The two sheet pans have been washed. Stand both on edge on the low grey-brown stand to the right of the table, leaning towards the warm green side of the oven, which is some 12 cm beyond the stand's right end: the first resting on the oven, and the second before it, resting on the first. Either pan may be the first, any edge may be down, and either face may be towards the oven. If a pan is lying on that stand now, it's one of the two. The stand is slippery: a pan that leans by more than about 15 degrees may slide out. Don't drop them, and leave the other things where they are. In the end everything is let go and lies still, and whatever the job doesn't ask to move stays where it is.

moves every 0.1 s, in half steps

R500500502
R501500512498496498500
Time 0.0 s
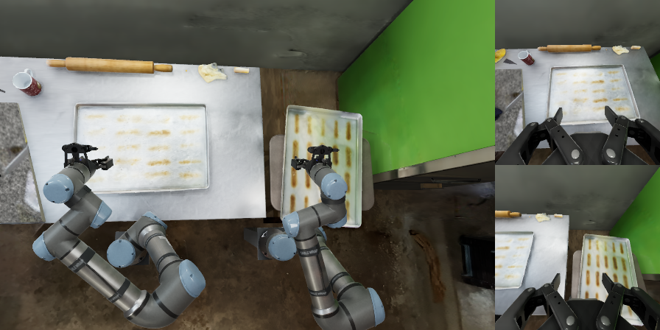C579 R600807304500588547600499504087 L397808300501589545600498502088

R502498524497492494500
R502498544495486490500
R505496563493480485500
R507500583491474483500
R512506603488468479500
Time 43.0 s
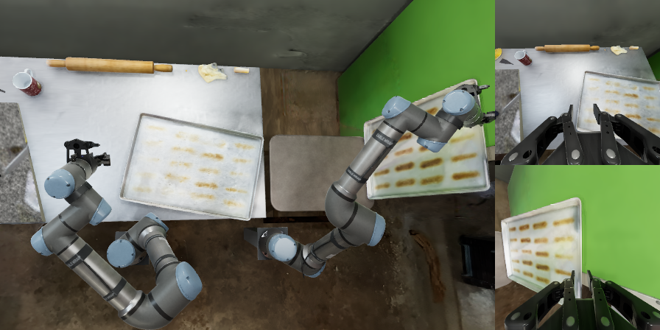C579 R745748328579562499562421500029 L398808302502589545600497501046

L486500481
L493502489
L496502496
L498504498
hold
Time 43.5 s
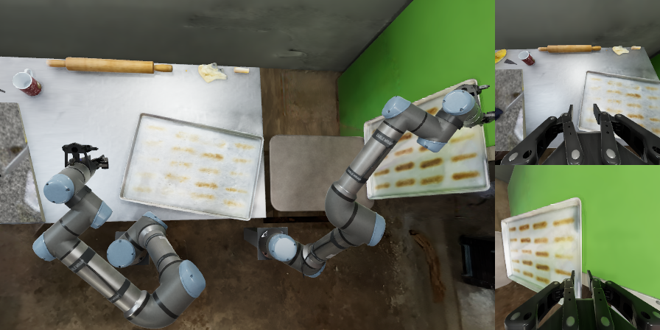C579 R745748328579562499562421500029 L397807300501589545600498502046

hold
hold
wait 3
R491510517500496500500
R462538567500488506500
R414582641497476512500
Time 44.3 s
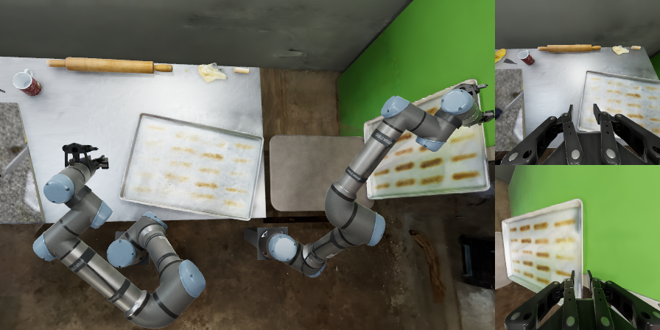C579 R743750330578562500562422501029 L397808300501589545600498502046

R345634726496460522500
R359620701497464518500
R389596653497472514500
R334630693494464520500
R365602650495472516500
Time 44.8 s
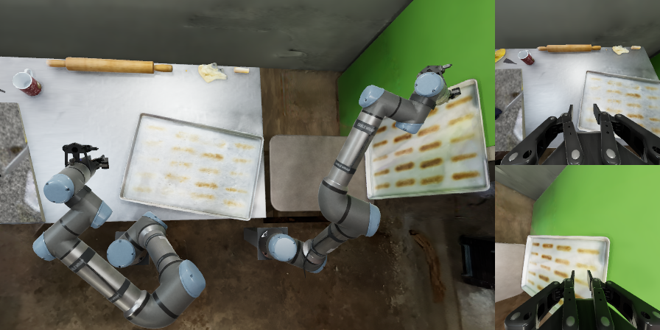C579 R724766358571569512568428513029 L397808300501589545600498502046

R267664720490454525500
R307634675492464521500
R347606632493472515500
R255656671490458523500
R301626632491466517500
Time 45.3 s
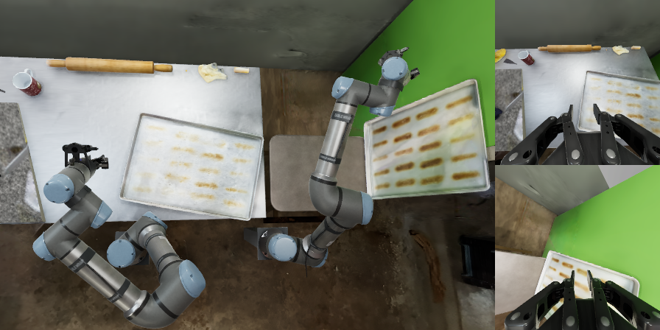C579 R696786383561577522571436529029 L397808300501589545600498502046

R335602605493472515500
R228660638488458523500
R277630606488466519500
R314606585491472515500
R199666600484456523500
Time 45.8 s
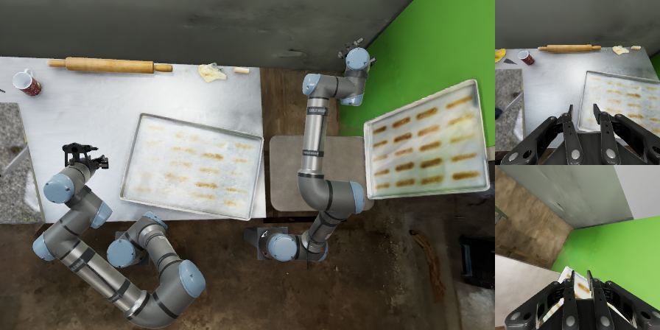C579 R663805401548583527570445545029 L397808300501589545600498502046

R255634574487466517500
R299610558489472515500
R185668554482458521500
R246636537485466517500
R291610525489472515500
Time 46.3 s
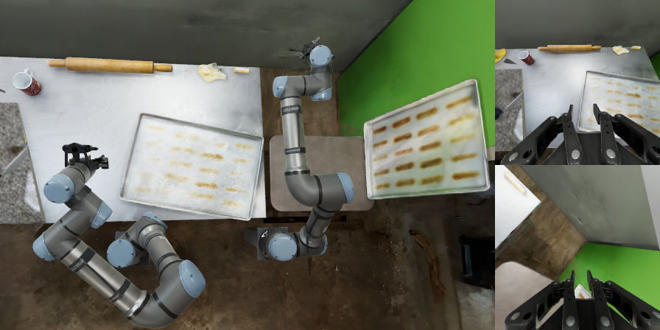C579 R625826411535589529565455562029 L397808300501589545600498502046

R183664504480458520500
R245632497485466517500
R294606495487472513500
R196656461478460518500
R258624462483468515500
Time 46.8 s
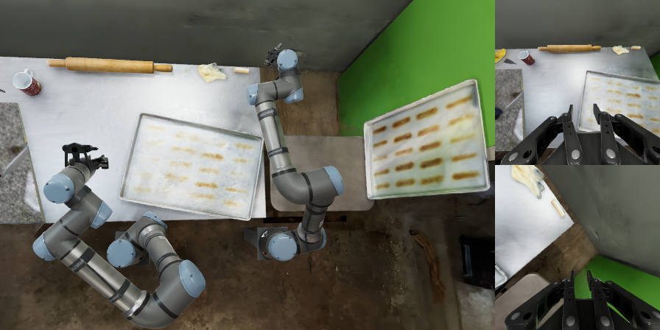C579 R587845411522594526556465575029 L397808300501589545600498502046

R304600466485474511500
R223644423477462514500
R281614432481470510500
R324592441485476509500
R258628396479466512500
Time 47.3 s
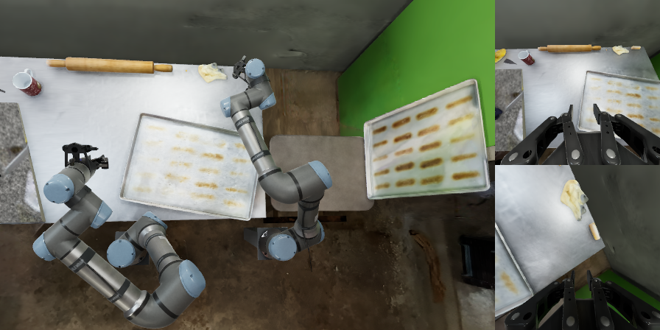C579 R553863402513597520545476586029 L397808300501589545600498502046

R311602412483474511500
R241642358475464512500
R299612383479472510500
R268630343475466510500
R330598376479474508500
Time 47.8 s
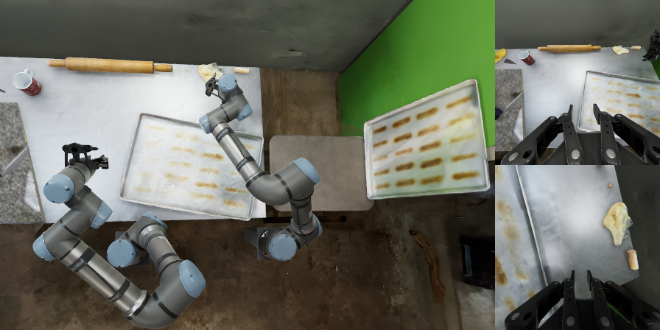C579 R520880385504599511531488594029 L397808300501589545600498502046

R319606353477470508500
R336600352479472506500
R362584370482476505500
R404560404488482503500
R441538439492490501500
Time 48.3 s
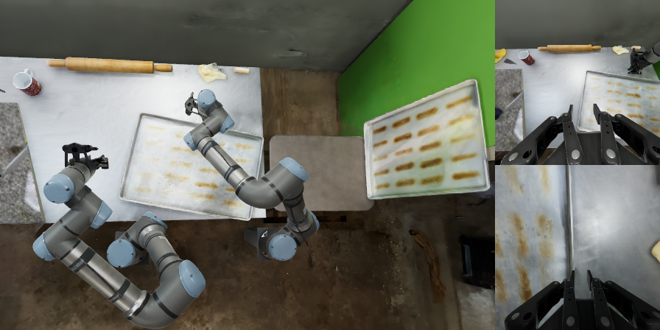C579 R497893366501600501518498598029 L397808300501589545600498502046

R469520467496494502500
R485510483
R493506491
R496504496
hold
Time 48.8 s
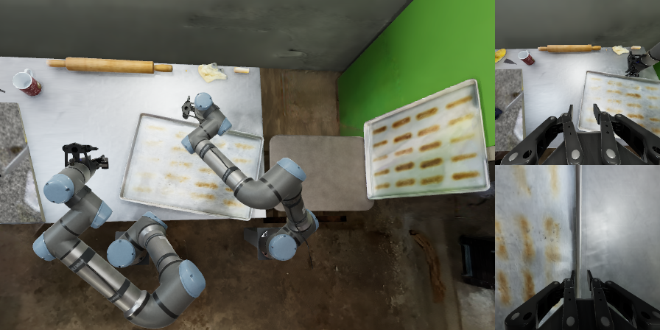C579 R495895363500600500517500599029 L397808300501589545600498502046

hold
hold
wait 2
R500510500500500500516
R500518498500500500516
R500526498500500500516
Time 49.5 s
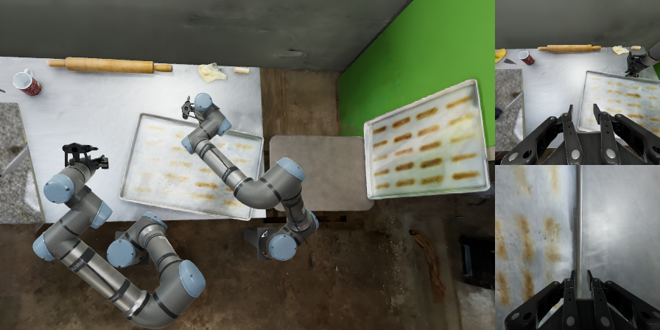C579 R494896363500600500516500599035 L397808300501589545600498502046

R500530496500500500516
R500530496500500500505
R500528496
R500524496
R500522496
